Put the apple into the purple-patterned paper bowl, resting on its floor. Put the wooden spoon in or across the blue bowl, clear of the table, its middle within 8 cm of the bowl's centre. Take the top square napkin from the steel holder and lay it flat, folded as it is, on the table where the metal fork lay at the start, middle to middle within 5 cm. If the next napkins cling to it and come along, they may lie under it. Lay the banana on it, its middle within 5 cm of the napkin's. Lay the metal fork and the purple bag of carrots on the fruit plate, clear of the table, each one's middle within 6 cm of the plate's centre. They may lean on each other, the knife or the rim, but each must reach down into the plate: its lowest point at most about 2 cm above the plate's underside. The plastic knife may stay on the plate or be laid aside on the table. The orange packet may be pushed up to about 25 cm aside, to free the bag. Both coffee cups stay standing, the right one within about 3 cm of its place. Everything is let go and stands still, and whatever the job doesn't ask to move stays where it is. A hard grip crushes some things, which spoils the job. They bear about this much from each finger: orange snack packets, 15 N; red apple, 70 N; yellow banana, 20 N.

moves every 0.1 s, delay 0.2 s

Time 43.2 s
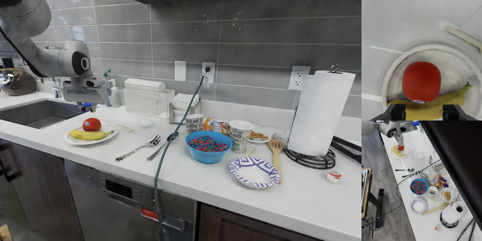C523 R392574446499600500598501482043e404474337

R500510508500507499512
R501511508500507499500
R500513510501508499500
R500513512501508499500
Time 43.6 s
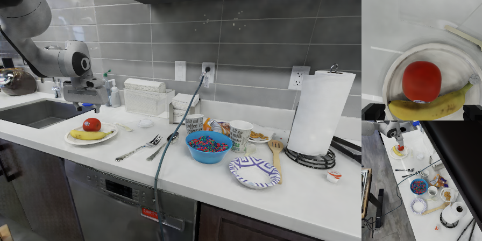C523 R392575446499600500598501479079e405474337

R500512513501507499500
R500510513501506499500
R499508512501505499500
R499507511502504499500
